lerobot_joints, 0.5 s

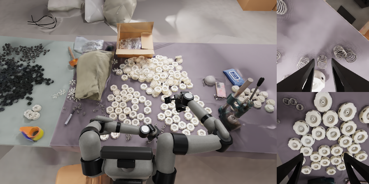R joints -43 71 -45 -112 -13 25 -76, 442 -309 174, -1 0 -100, 100 4 -1, 79. L joints -40 8 -91 -101 -46 39 -77, 262 -127 24, -2 0 -100, -60 80 1, 32. Camera -130 -44 1203, 56 2 -83, 4 -100 0
{"right_j1.pos": -42.5, "right_j2.pos": 71.5, "right_j3.pos": -44.8, "right_j4.pos": -111.9, "right_j5.pos": -12.5, "right_j6.pos": 24.7, "right_j7.pos": -76.5, "right_grip.pos": 87, "left_j1.pos": -39.6, "left_j2.pos": 8.1, "left_j3.pos": -90.6, "left_j4.pos": -101.0, "left_j5.pos": -46.1, "left_j6.pos": 39.5, "left_j7.pos": -76.8, "left_grip.pos": 36}

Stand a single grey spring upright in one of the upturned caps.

{"right_j1.pos": -42.5, "right_j2.pos": 71.5, "right_j3.pos": -44.8, "right_j4.pos": -111.9, "right_j5.pos": -12.5, "right_j6.pos": 24.7, "right_j7.pos": -76.5, "right_grip.pos": 88, "left_j1.pos": -39.6, "left_j2.pos": 8.1, "left_j3.pos": -90.7, "left_j4.pos": -101.1, "left_j5.pos": -46.8, "left_j6.pos": 39.5, "left_j7.pos": -76.8, "left_grip.pos": 6}
